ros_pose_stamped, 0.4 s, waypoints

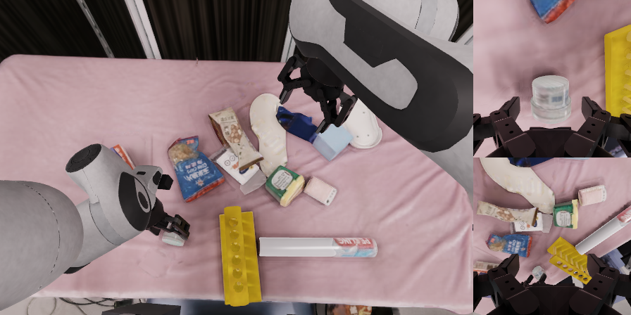R 476 -105 304, -24 20 -95, -66 -76 1, 85. L 262 171 45, -24 -33 -91, -11 -93 36, 78. Camera 164 4 845, 36 2 -93, 7 -100 1
right_pose: {position: {x: 0.4755, y: -0.1054, z: 0.3044}, orientation: {x: -0.925, y: 0.346, z: 0.149, w: 0.052}}
right_gripper: {position: 0.0849}
left_pose: {position: {x: 0.2619, y: 0.1706, z: 0.0446}, orientation: {x: 0.975, y: -0.076, z: -0.111, w: 0.175}}
left_gripper: {position: 0.0783}

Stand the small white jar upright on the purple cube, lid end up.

right_pose: {position: {x: 0.4757, y: -0.1052, z: 0.3043}, orientation: {x: -0.925, y: 0.346, z: 0.148, w: 0.052}}
right_gripper: {position: 0.0850}
left_pose: {position: {x: 0.2560, y: 0.1677, z: 0.0365}, orientation: {x: 0.976, y: -0.069, z: -0.108, w: 0.177}}
